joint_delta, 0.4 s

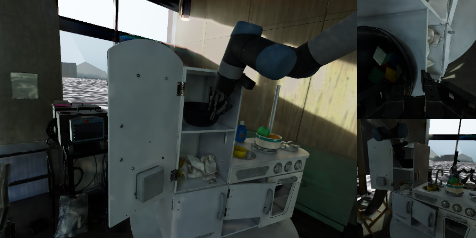R joints -190 -87 116 -144 -92 94, 571 27 672, 41 -11 -91, -88 23 -42, 21. Camera 143 510 780, 78 -59 -21, -59 -80 8

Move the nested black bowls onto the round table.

R498501496503501499499
